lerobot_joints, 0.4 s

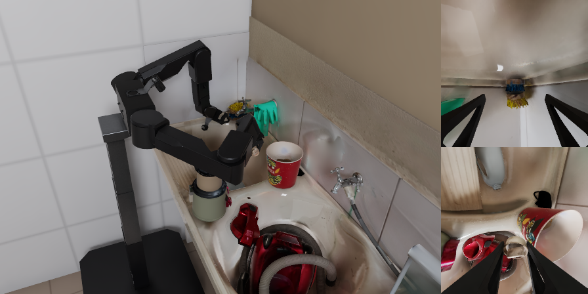R joints -86 56 86 -104 -63 41 69, 434 -237 439, 33 10 -94, 94 2 33, 37. L joints -73 -177 -6 102 16 4 -46, 501 292 310, 74 27 -62, -34 94 -1, 99. Camera -212 -1445 1393, 31 76 -56, 93 -38 0
{"right_j1.pos": -85.8, "right_j2.pos": 56.0, "right_j3.pos": 86.0, "right_j4.pos": -104.2, "right_j5.pos": -62.9, "right_j6.pos": 41.1, "right_j7.pos": 68.7, "right_grip.pos": 37, "left_j1.pos": -73.2, "left_j2.pos": -176.8, "left_j3.pos": -6.4, "left_j4.pos": 101.7, "left_j5.pos": 15.8, "left_j6.pos": 3.9, "left_j7.pos": -45.7, "left_grip.pos": 99}

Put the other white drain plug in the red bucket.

{"right_j1.pos": -89.7, "right_j2.pos": 42.3, "right_j3.pos": 89.0, "right_j4.pos": -67.9, "right_j5.pos": -81.4, "right_j6.pos": 52.8, "right_j7.pos": 72.8, "right_grip.pos": 0, "left_j1.pos": -73.2, "left_j2.pos": -176.8, "left_j3.pos": -6.4, "left_j4.pos": 101.7, "left_j5.pos": 15.8, "left_j6.pos": 3.9, "left_j7.pos": -45.7, "left_grip.pos": 99}
